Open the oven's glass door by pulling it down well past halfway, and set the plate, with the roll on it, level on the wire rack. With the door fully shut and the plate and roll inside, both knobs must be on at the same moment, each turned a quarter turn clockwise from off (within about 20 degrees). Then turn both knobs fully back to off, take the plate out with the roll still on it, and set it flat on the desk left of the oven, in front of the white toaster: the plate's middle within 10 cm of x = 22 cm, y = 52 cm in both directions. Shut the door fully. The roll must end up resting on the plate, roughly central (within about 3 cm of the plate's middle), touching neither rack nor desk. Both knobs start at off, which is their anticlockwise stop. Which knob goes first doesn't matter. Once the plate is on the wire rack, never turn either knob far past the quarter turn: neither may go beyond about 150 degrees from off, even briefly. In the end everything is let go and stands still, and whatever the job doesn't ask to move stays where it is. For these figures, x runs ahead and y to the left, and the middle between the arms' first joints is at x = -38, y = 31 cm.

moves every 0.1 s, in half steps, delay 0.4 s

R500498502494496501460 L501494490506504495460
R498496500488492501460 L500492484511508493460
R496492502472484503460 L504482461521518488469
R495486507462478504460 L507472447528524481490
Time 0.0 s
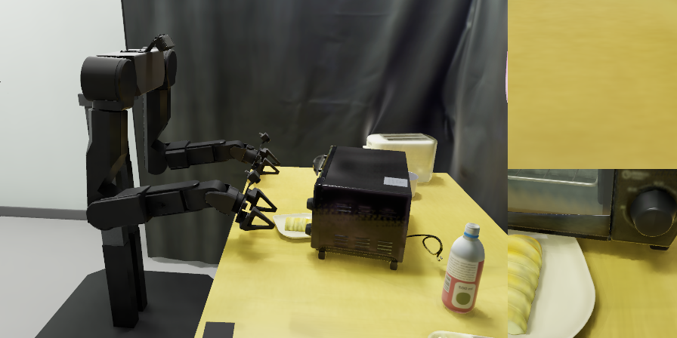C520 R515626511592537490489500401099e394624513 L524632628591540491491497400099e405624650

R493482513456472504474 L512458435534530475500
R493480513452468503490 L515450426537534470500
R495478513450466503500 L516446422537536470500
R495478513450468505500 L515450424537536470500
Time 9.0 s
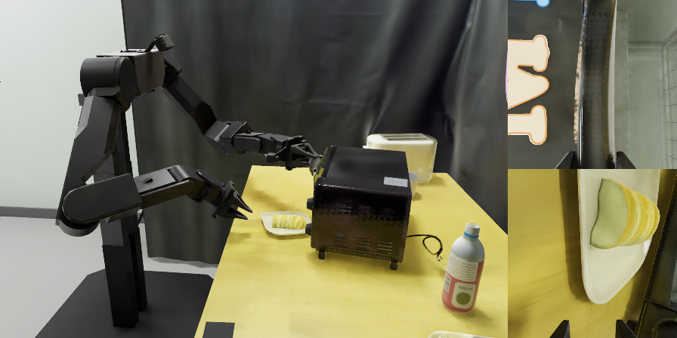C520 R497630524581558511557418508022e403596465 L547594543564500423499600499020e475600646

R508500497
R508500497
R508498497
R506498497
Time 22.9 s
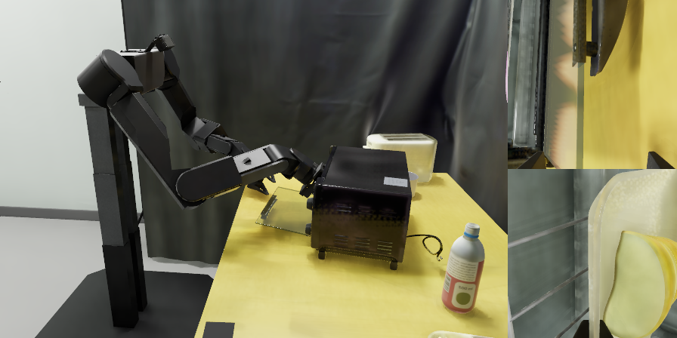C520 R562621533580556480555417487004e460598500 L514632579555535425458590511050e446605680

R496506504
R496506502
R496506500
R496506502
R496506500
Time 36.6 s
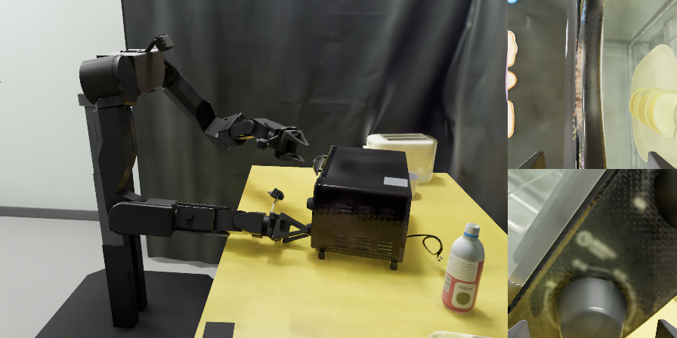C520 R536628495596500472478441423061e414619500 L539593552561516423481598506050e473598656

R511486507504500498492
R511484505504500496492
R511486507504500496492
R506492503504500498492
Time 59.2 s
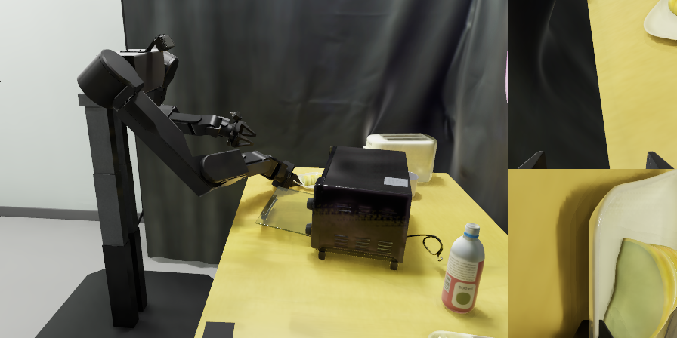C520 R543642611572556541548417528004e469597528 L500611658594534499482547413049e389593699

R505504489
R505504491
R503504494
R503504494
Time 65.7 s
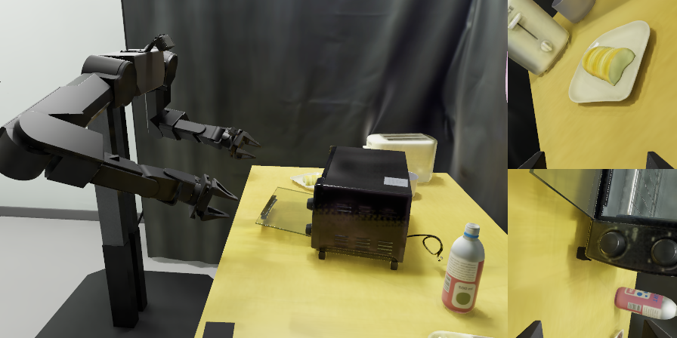C520 R486611496588543519542410507049e397547442 L504617633592526470461566436049e401597698

hold
L507514453512520495500
L515526408525542489500
L525530385525548489500
L527528389527546487500
L523532385525548487500
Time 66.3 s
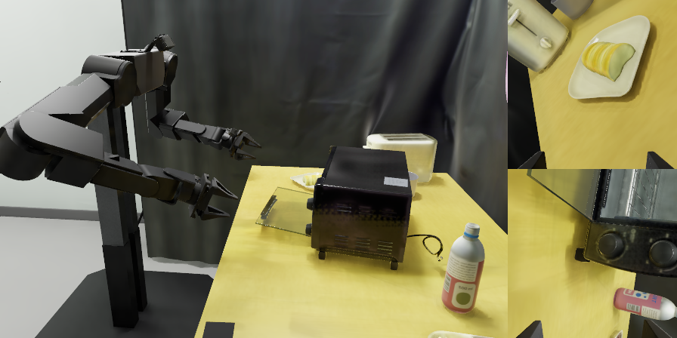C520 R486610496589542520542409507049e397547442 L504618633591527469460569440049e403597698

L522532381523548488500
L522530381523544490500
L521528383523544490500
L526518397515534490500
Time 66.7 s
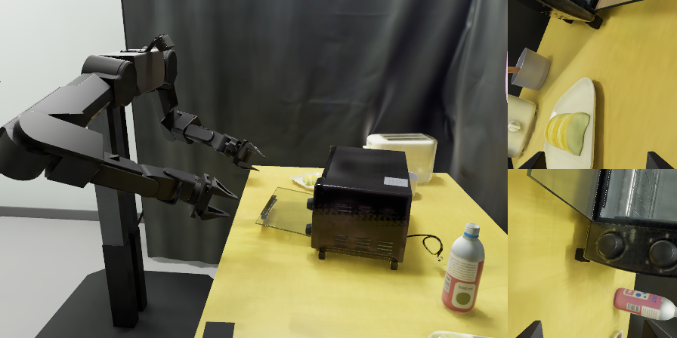C520 R486610496589542520542409507049e397547442 L508623612579528446452583473049e418600695

L531514412510524495500
L539512426504514500500
L548506433
L552500437
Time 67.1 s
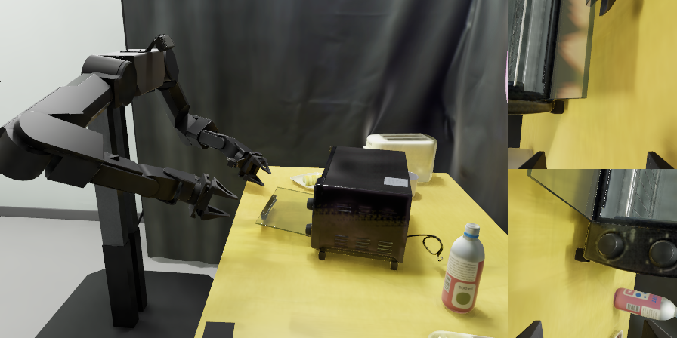C520 R486610496589542520542409507049e397547442 L512630591562534429456590505049e437603687

L548498437
L535464452495502494500
L521434468495502490500
L512414477495502486500
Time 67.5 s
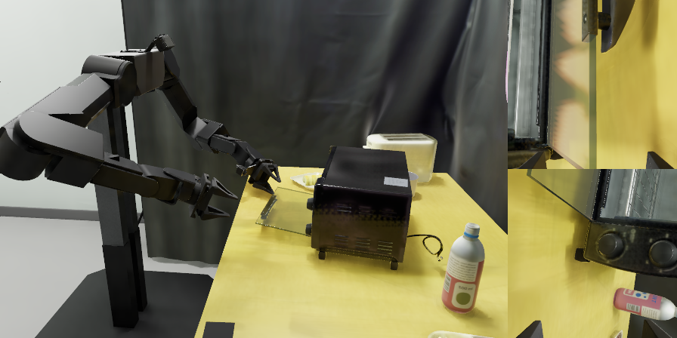C520 R486610496589542520542409507049e397547442 L520632579556536426458590512049e449605678

L509394473490504481500
L521382472486504477500
L532378475487504473500
L546384473487502473500
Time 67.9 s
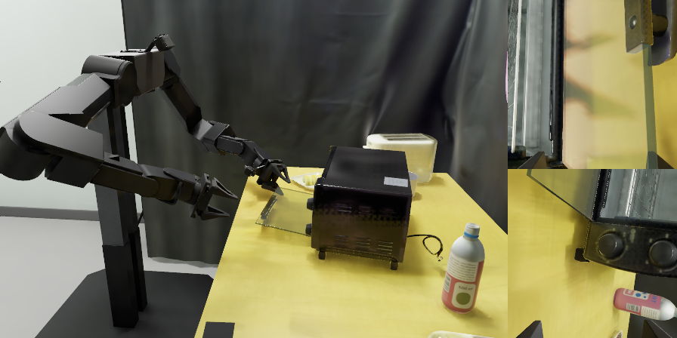C520 R486610496589542520542409507049e397547442 L527629573557536426459590513049e455605672

L558386472487502475500
L573394467488502477500
L581408464488500479500
L581434466490500483500
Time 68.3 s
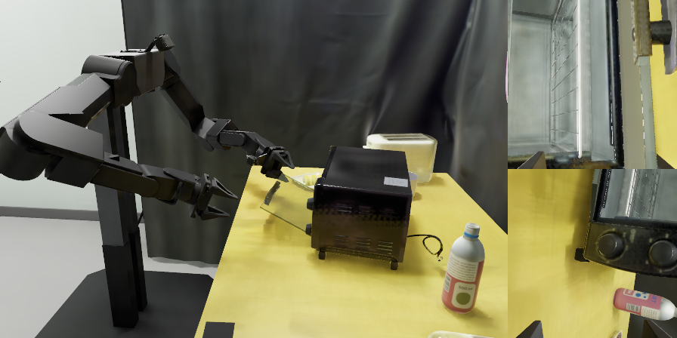C520 R486610496589542520542409507049e397547442 L531615571560527425470595511050e460602671

L579454466492500485500
L568474473495498490500
L550486475497500494500
L534494479
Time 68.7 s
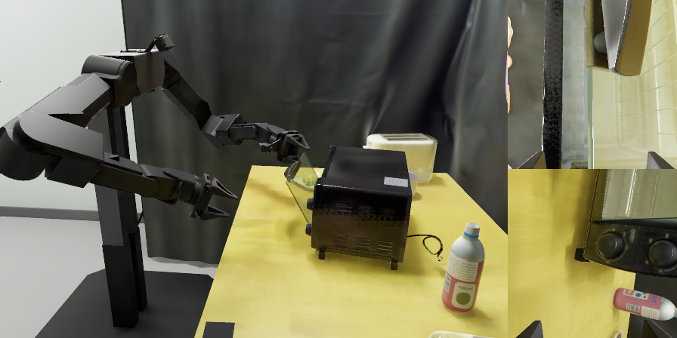C520 R486610496589542520542409507049e397547442 L544598567562514423485599505050e469598666

L530496479496500498500
L514490480
L502494480
L500500500500500500500
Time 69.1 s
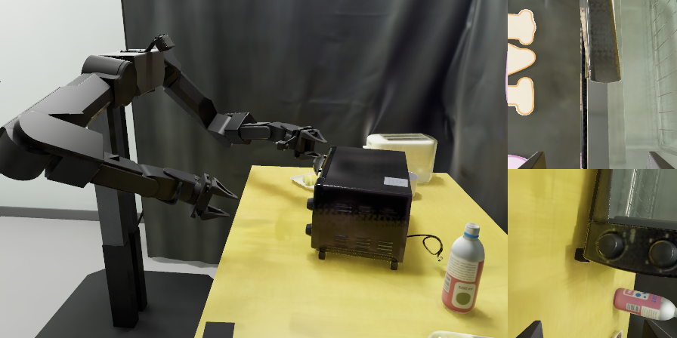C520 R486610496589542520542409507049e397547442 L556594564564507423492600503050e475595660

L500500500500500500500
L488496499
L490496497
L481492512
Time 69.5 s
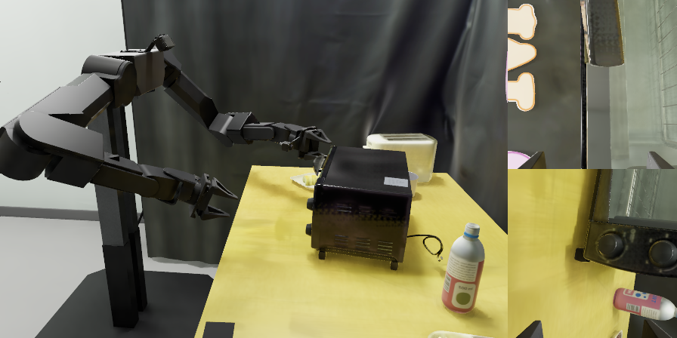C520 R486610496589542520542409507049e397547442 L559594565564506424493600503050e476594659

L470490521
L446490544
L431490557
L434482559
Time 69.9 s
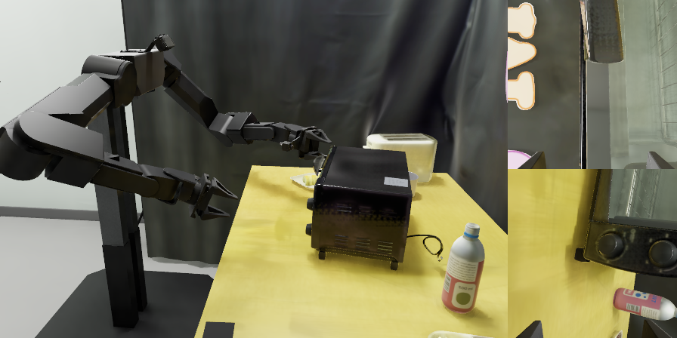C520 R486610496589542520542409507049e397547442 L559594565565507424494600503050e476594660

L440478548
L454476523496504496500
L467482507496504498500
L481486496
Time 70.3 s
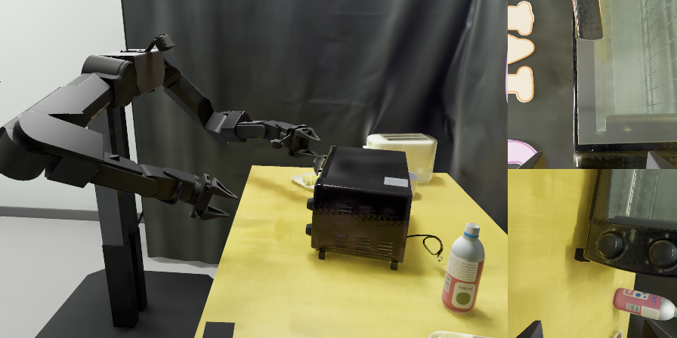C520 R486610496589542520542409507049e397547442 L551595576565508424493600505050e470595670

L487486493
L489490495
L489490495
L489490495
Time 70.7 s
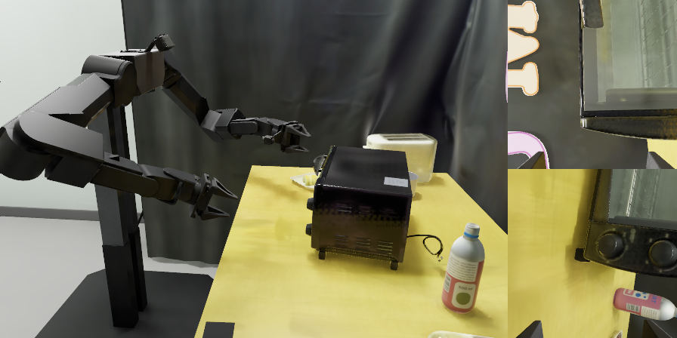C520 R486610496589542520542409507049e397547442 L545593582565507424493600504050e464595678

L489490495
L492494497
L496498498
hold
hold
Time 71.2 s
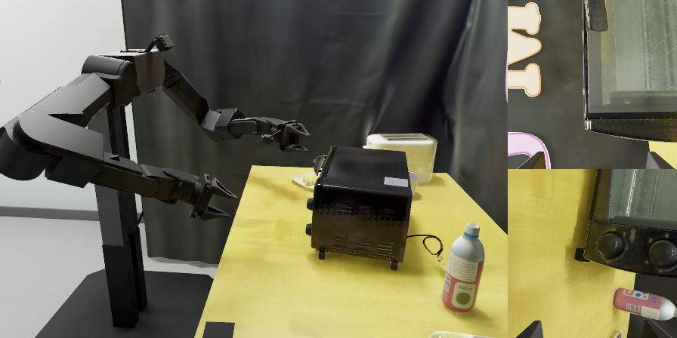C520 R486610496589542520542409507049e397547442 L544592582564507424494600503050e464595678

hold
hold
hold
hold
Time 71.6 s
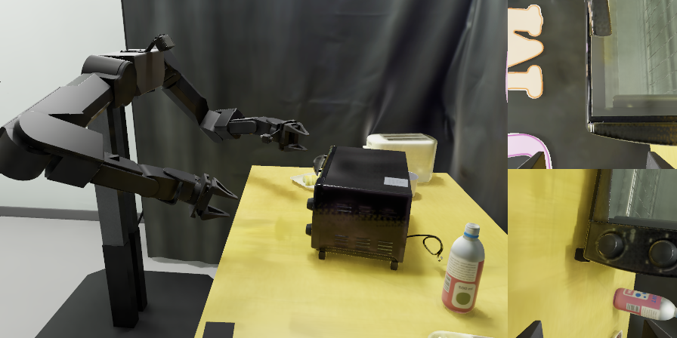C520 R486610496589542520542409507049e397547442 L544592581564506423494600503050e464595678

hold
hold
hold
hold
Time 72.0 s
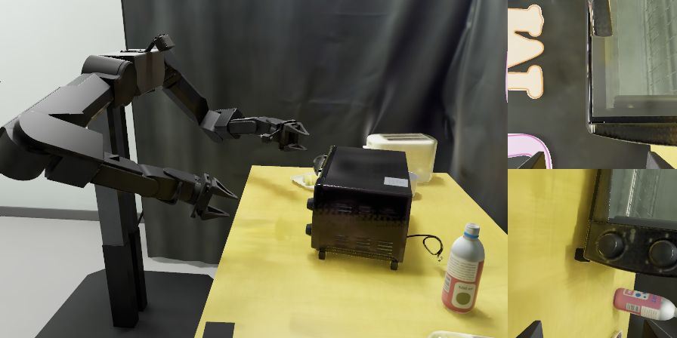C520 R486610496589542520542409507049e397547442 L544592581564506423494600503050e464595678

hold
hold
hold
hold
